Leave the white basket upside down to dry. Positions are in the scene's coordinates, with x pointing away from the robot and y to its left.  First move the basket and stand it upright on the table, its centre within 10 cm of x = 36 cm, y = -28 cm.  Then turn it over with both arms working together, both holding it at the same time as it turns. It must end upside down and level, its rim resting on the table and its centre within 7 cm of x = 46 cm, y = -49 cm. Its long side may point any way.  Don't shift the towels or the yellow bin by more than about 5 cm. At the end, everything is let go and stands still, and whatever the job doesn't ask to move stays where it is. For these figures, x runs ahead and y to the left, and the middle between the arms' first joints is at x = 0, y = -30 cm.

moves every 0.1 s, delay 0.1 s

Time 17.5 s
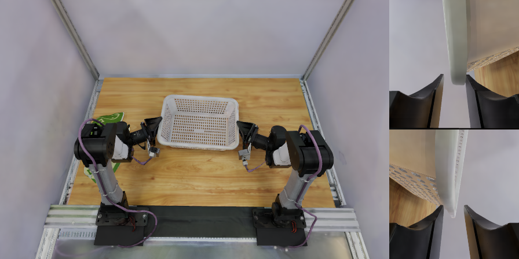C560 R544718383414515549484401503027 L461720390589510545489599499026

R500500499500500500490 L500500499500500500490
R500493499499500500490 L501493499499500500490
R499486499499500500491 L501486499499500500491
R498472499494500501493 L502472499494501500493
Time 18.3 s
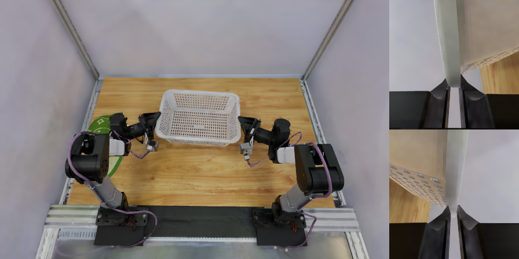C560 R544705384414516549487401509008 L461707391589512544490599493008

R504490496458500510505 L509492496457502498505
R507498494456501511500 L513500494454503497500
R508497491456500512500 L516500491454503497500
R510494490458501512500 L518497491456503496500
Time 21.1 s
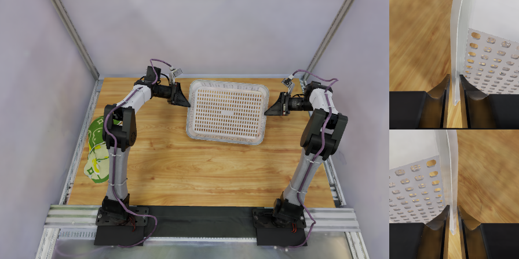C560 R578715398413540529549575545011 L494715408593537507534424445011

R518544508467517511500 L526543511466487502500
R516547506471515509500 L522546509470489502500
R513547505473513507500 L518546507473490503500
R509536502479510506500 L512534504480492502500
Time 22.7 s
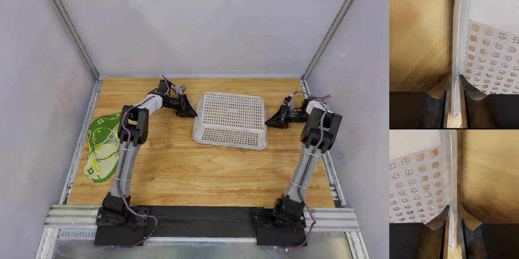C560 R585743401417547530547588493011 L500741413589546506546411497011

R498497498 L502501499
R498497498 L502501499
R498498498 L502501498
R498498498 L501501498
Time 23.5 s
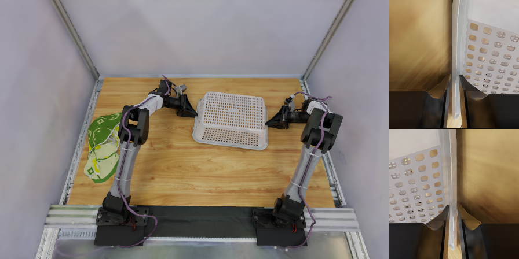C560 R586743400416546530546589492011 L501741413589545506545411496010

R499498500
R499498500
R499498500
R499498500
R499498501
R499498501
R499498501
R499498501
R500498500500500500514 L498501499500500501514
R502498500500500500509 L497501499500500501510
R506498499500500500507 L492501500500500501508
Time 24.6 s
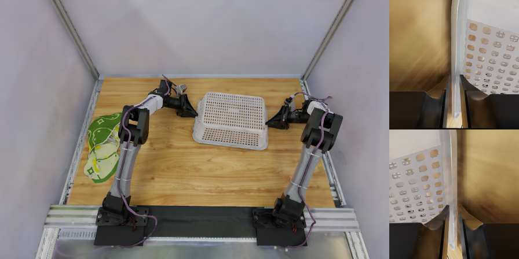C560 R586742400416544531544589492017 L501740413590543505544410495016

R512502499 L486504500498499503500
R518501499 L480503502498498504500
R522502498500500497500 L474502503497498504500
R524491493499500492500 L471490500497497509500
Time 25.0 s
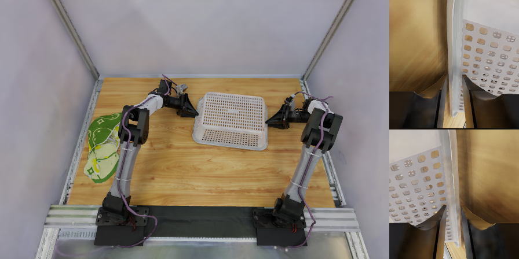C560 R586740400414542530542590492021 L501740412591542504542410491019

R523480490499500487500 L471478498497496513500
R518470488498500482500 L472465498499495517500
R515460489500499477500 L475453499501495519500
R514459489500499475500 L479445502504496517500
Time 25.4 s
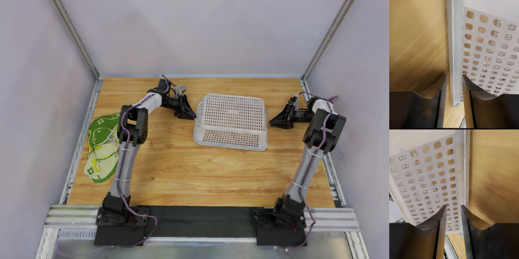C560 R589735398415544530543590490020 L498740409586550501550414495019

R512467489498499477500 L483439504506497514500
R512488489495500481500 L485448505505496509500
R511504490493500485500 L488459503503497506500
R510510493494500488500 L489470503502497503500
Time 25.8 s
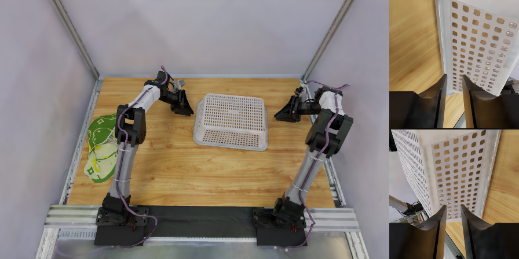C560 R591723397421553531554584493020 L495731409579561503561421493019

R510508495496500489500 L490473505502497502500
R509508496497500489500 L491473507503496501500
R510508497498500489500 L491472508503496500500
R509507497498500490500 L493473508504497500500
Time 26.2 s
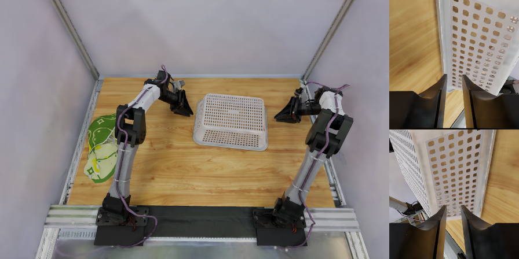C560 R591723396422555530555583490020 L494731408578563502563423494019

R508505498499500491500 L496475506503497499500
R506503499500500493500 L496483505502498499500
R505501500501500495500 L496494503
R503501501501499497500 L496504501
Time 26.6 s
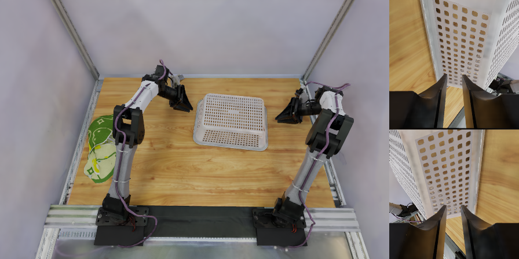C560 R593725395426561529560579489020 L494723409578562506562422490019

L498509500
L500510499
L501509498
L501509499
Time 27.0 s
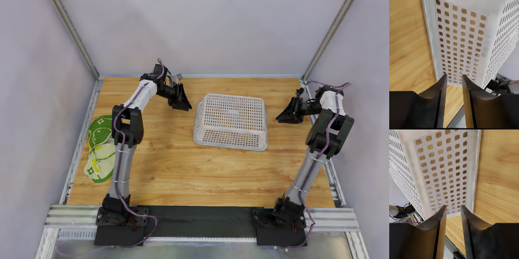C560 R594725395427563529562577489020 L493722410578562507563422492019

L501509499
L501509499
L501508499
L501508499
L501505499
R498502499 L501502499
R498502499 L502499500
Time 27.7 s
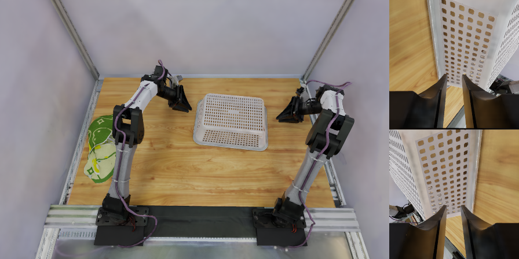C560 R594724395428563529563577490020 L493724410578563505563423493019

R498503499 L501498500
R499503499 L501498500
R499503500 L501498500
R499502500 L501498500
L501498500
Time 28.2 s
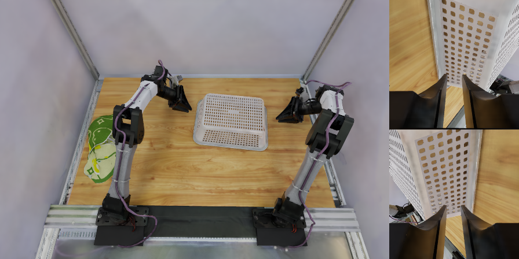C560 R594725395427563529563577490020 L493724410578563505563423493019

hold
hold
hold
hold
hold
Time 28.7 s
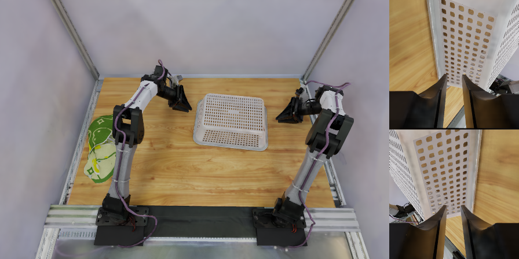C560 R594725395427562528562578490020 L493724410578563506563423493019

hold
hold
hold
hold
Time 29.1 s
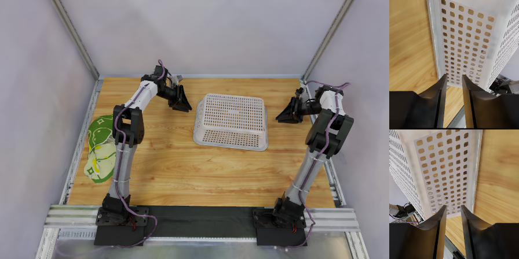C560 R594725395427562528562578490020 L493724410578563506563423493019

hold
hold
hold
hold
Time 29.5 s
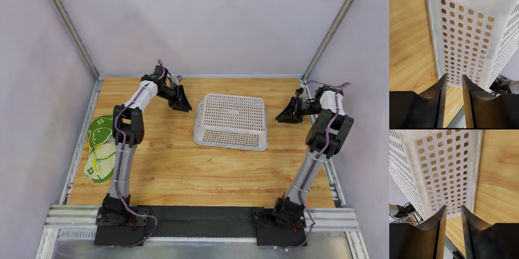C560 R594725395427562528562578490020 L493724410578563506563423493019

hold
hold
hold
hold
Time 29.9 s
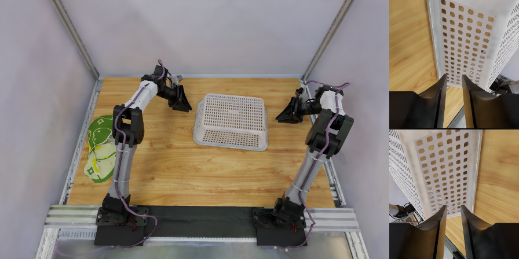C560 R594725395427562528562578490020 L493724410578563506563423493019

done
